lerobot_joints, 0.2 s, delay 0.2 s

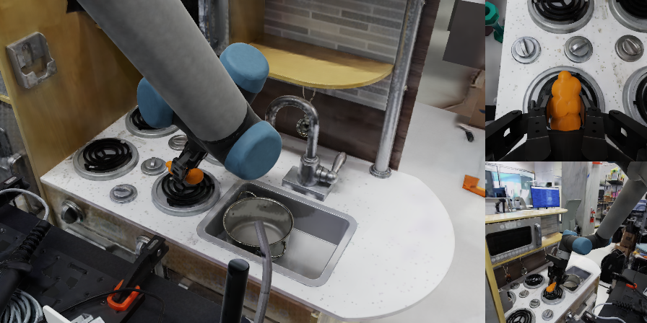R joints -200 -42 103 -141 -65 -112, 615 28 61, 0 45 -89, 100 0 0, 35. Camera 21 -460 701, 66 40 -63, 52 -85 0
{"j1.pos": -200.1, "j2.pos": -42.2, "j3.pos": 102.7, "j4.pos": -141.0, "j5.pos": -65.2, "j6.pos": -112.1, "grip.pos": 41}

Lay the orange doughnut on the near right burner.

{"j1.pos": -200.5, "j2.pos": -41.2, "j3.pos": 102.1, "j4.pos": -140.4, "j5.pos": -65.9, "j6.pos": -114.1, "grip.pos": 0}
